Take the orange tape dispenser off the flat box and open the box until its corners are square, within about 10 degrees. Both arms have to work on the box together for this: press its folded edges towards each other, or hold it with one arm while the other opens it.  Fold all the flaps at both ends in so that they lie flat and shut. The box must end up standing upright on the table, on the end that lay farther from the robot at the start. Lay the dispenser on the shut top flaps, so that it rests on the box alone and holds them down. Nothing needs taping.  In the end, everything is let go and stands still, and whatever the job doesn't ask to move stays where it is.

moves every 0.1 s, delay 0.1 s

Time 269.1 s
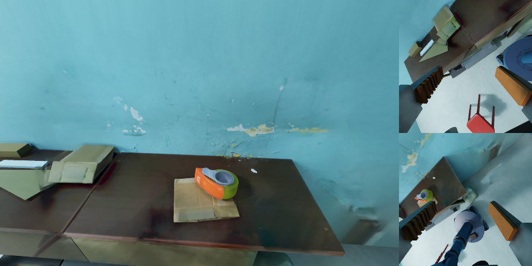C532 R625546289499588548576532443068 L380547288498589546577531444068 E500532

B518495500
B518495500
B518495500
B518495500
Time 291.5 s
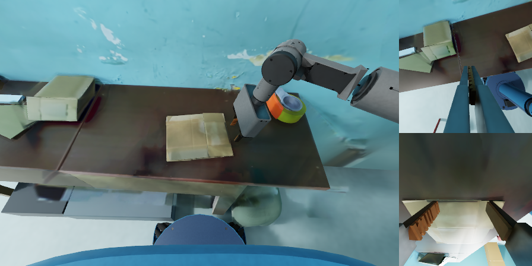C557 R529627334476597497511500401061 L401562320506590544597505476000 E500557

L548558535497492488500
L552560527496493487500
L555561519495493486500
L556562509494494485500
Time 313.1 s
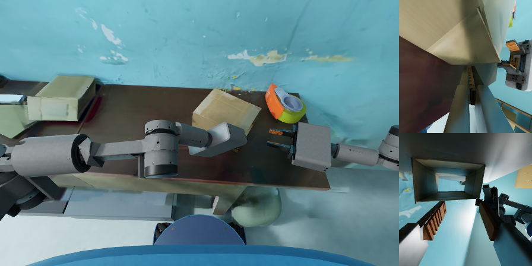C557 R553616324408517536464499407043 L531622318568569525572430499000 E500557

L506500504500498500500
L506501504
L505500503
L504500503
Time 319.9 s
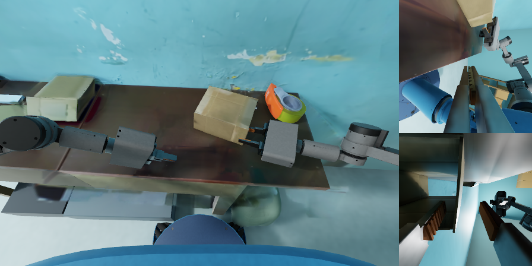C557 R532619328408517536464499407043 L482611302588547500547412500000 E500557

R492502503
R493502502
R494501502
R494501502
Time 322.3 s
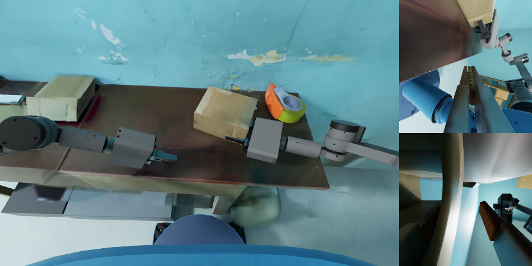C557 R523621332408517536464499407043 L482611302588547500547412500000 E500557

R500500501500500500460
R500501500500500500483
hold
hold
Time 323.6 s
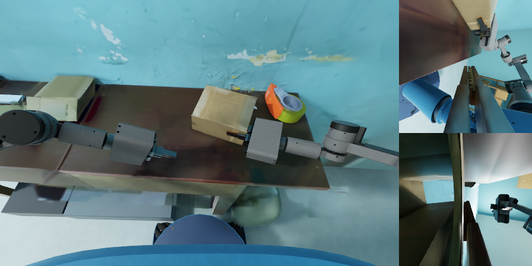C557 R522620331408517536464499407002 L482610304588547500547412500000 E500557

R499498494 L501492511
R499498493 L501492510
R499499495 L501494507
R498500494 L502495508
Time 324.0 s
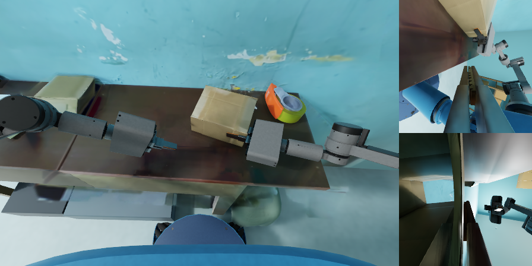C557 R521619328408517536464500407002 L482606309588547500547412500000 E500557

R497500490 L503495511
R498500489 L503495512
R498500489 L504495512
R498501489 L504495512
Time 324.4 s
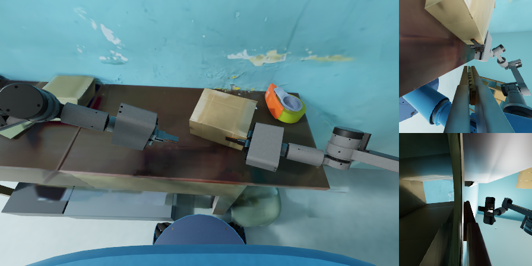C557 R520619324408517536464500407002 L483604313588547500547412500000 E500557

R498501490 L503495511
R498500491 L505497511
R498500491 L507500512
R498501491 L508501511
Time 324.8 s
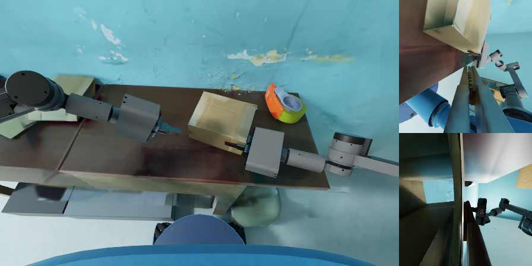C557 R519619320408517536464500407002 L485602318588547500547412500000 E500557

R498501490 L508500511
R497501490 L508500511
R497501491 L507500511
R499501494499499500498 L505500507
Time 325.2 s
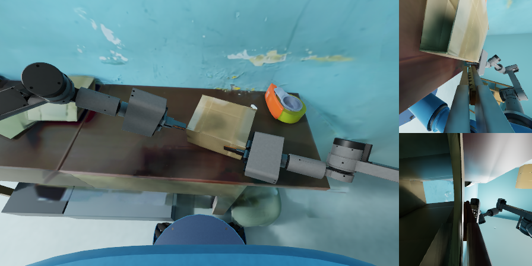C557 R518619316408517536463500407002 L488602324588547500547412500000 E500557

R500501497499497500498 L505501507
R499501497500495500498 L507501510
R499501497501495500498 L508500511
R499501497501495499498 L508500511
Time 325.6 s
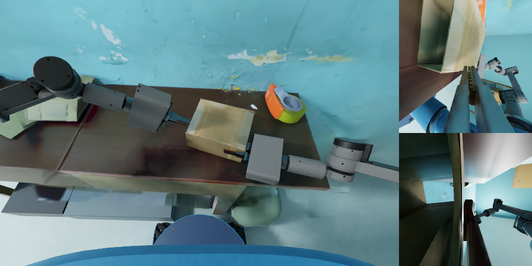C557 R518620314407518532468498405002 L491602328588547500547412500000 E500557

R499501498500495500498 L508501511
R500500498500495500498 L507501510
R500500498500496500498 L506500508
R500501498501497500498 L505500507
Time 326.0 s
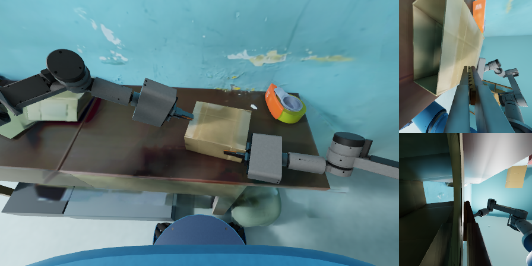C557 R518620313405518525474499403002 L494603332588547500547412500000 E500557

R499501499500497500498 L505501507
R499501499500497500498 L505501507
R500500499500497500498 L505500506
R500500499499497500498 L504500505
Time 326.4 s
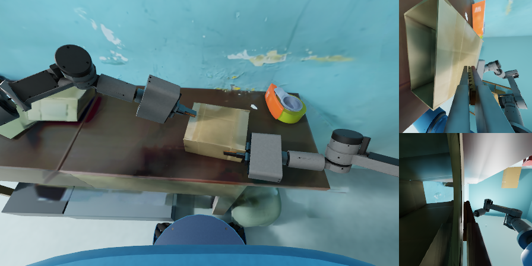C557 R518620312404517521479499402002 L496603335588547500547412500000 E500557

R499501499 L503500505
R499501499500498500498 L503500505
L503501504
R500500499500498500498 L503501503
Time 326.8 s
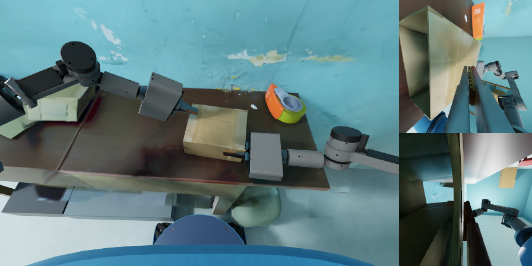C557 R518621312403517518482499402002 L497603338588547500547412500000 E500557

L503500503
R500500499500499500498 L502500503
R500501499500498500498 L502500503
L502500503
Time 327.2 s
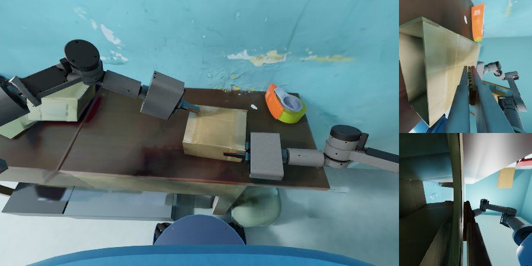C557 R518621312403517515484499401002 L498603339588547500547412500000 E500557

L501500502
L501500502
R500500499500498500498 L502500502
L502500502
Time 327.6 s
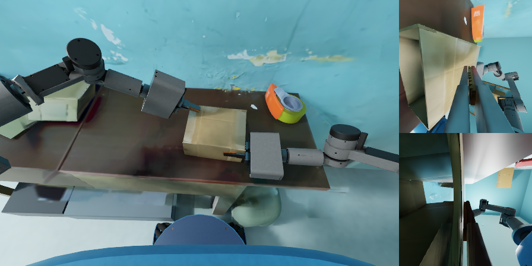C557 R518621312403517514485499401002 L499603340588547500547412500000 E500557

L501501502
L501501502
R500501499500496500498
R499502498500493500498
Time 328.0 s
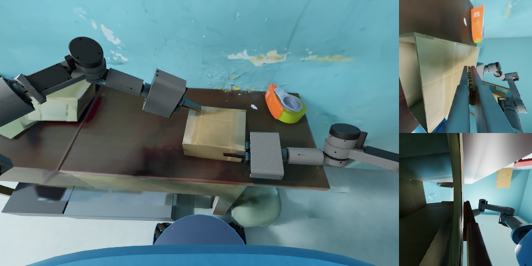C557 R518621312402517512487499401002 L499603341588547500547412500000 E500557

R499501497500493500498
R499501497500493500498
R499501497500493500498
R499500498500496500498
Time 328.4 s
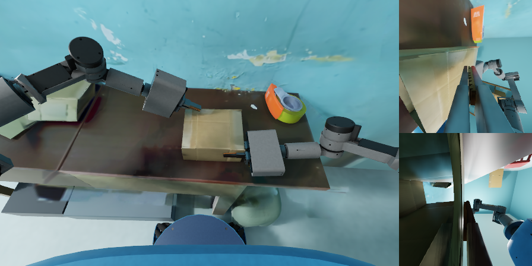C557 R517621311402517502497499400002 L499603341588547500547412500000 E500557

hold
hold
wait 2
L500506499
L500512498
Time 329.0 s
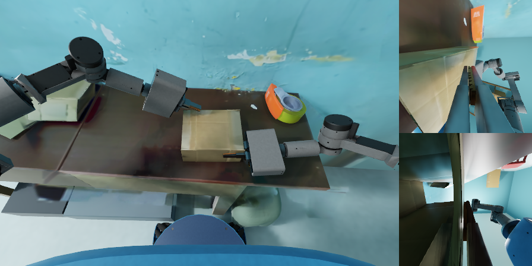C557 R517621310401517500500499400002 L499603341588547500547412500000 E500557

R500499500 L500514498
L500509499
R500499500 L500506500
R500498500 L500508500
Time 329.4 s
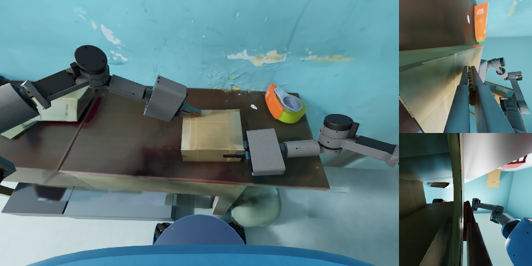C557 R517621310401517500500499400002 L499608340588547500547412500000 E500557

L500509500
L500509500
L500505500
hold
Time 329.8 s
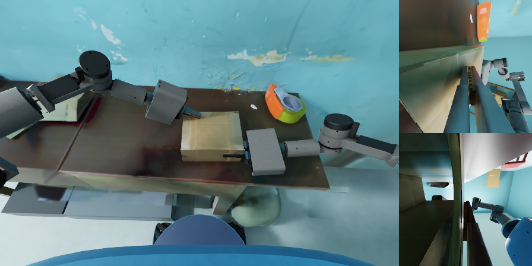C557 R517621310401517500500499400002 L499611340588547500547412500000 E500557

L496498504
L493495508
R500501500 L492494509
L492494509
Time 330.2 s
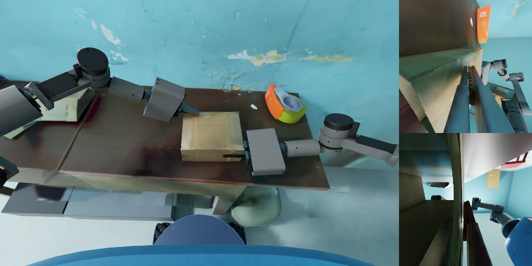C557 R517620310401517500500499400002 L497610342588547500547412500000 E500557

L492494509
L491495509
R500501500 L492495508
L493501507
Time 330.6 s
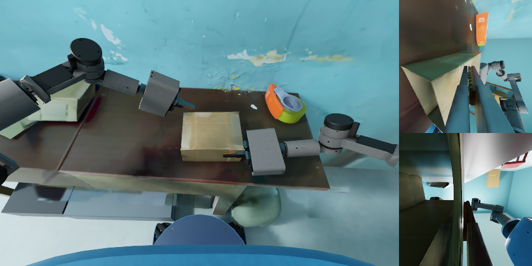C557 R517621310401517500500499400002 L493608346588547500547412500000 E500557

R500501500 L493506507
L492508507
R500501500 L492508508
L493508508
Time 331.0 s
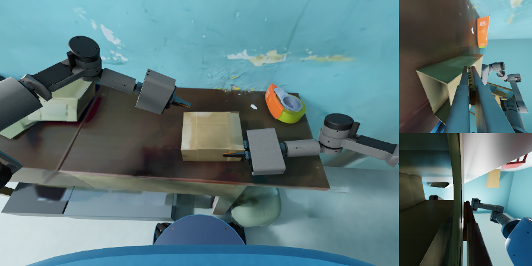C557 R517621311402517500500499400002 L490609350588547500547412500000 E500557

R500501499 L493508507
L496504503
L499506500
L499509500
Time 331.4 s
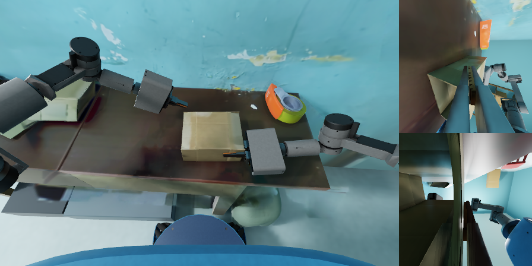C557 R517621311402517500500499400002 L488612352588547500547412500000 E500557

L499509500
L499509500
L500508499
L500506499
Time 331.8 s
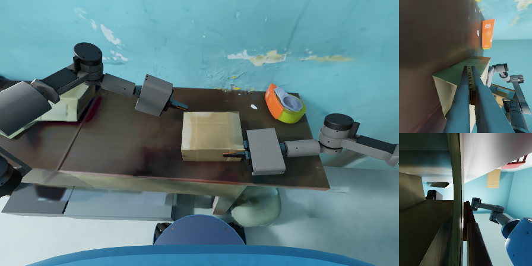C557 R517621310402517500500499400002 L487616352588547500547412500000 E500557

L499506500
L499506500
L500505500
L500505500
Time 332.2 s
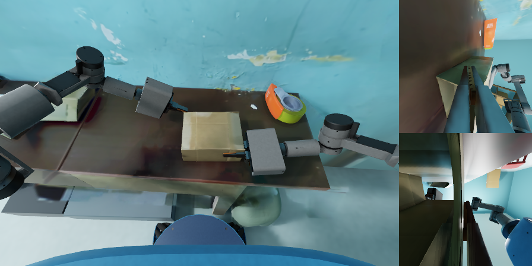C557 R517621310402517500500499400002 L487618352588547500547412500000 E500557

L500504499
L500504499
L499504500
L500503500
